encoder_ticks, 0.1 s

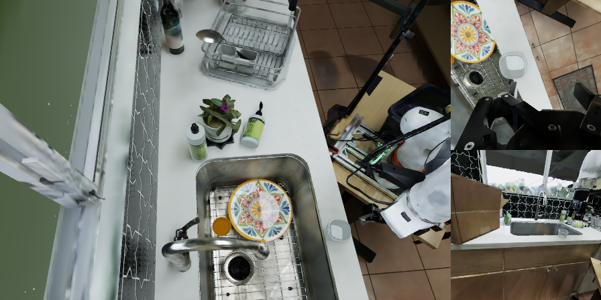R joints 3 -31 -7 -139 -3 110 -24, 398 -30 421, 3 -1 -100, -38 93 -2, 88. Camera 796 -246 1219, -35 -29 -89, -64 77 0
2084,1697,1974,471,2018,3302,1778,88

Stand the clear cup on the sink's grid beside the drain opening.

2076,1792,1903,486,2005,3367,1646,88
